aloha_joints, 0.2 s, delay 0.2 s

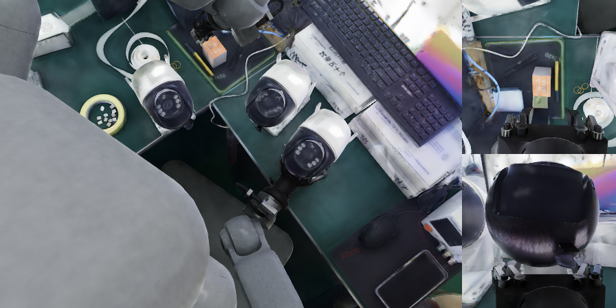R joints -63 61 -30 86 19 28 60, 457 -136 45, 99 -8 -10, -8 -100 0, 80. L joints 124 81 -55 -92 -46 32 41, 495 217 162, 12 32 -94, -94 34 0, 54. Camera 104 -115 1075, 19 13 -97, 57 -82 0
[2.172, 1.406, -0.955, -1.604, -0.804, 0.551, 0.709, 0.61, -1.107, 1.063, -0.529, 1.493, 0.329, 0.481, 1.043, 0.90]

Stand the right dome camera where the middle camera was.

[2.172, 1.406, -0.955, -1.604, -0.804, 0.551, 0.709, 0.61, -1.106, 1.070, -0.530, 1.484, 0.326, 0.482, 1.044, 1.00]
